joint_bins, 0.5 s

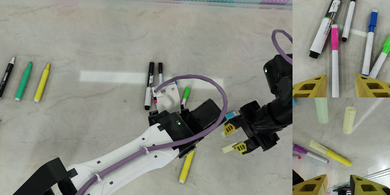R joints 7 108 81 -73 -26 64, 298 -198 97, -21 42 -88, -87 -50 -4, 26. L joints -53 132 102 -44 -33 -65, 372 -39 43, 57 14 -81, 28 -96 3, 32. Camera 149 3 755, 35 1 -94, 4 -100 0

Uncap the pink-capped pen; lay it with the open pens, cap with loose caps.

128 128 128 128 128 128 72 128 129 129 127 128 127 89
